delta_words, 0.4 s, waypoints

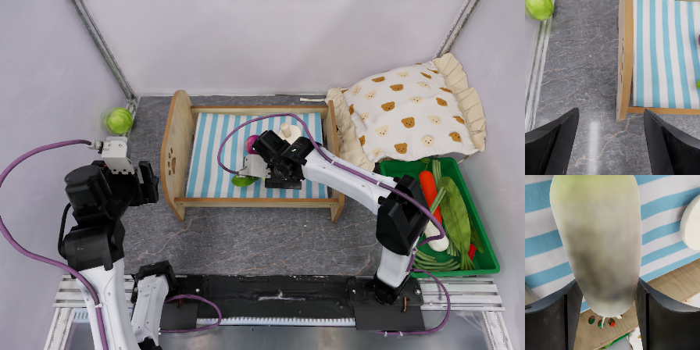R 70 808 471, -5 90 44, 5 -44 90, 52. L -306 648 366, 1 44 90, 100 0 -2, 67. Camera 949, -2 87 50, 100 3 0

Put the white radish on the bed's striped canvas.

R left 5 down 14 away 8 tipaway 2 cw 1 close 22 L right 0 tipaway 0 open 1
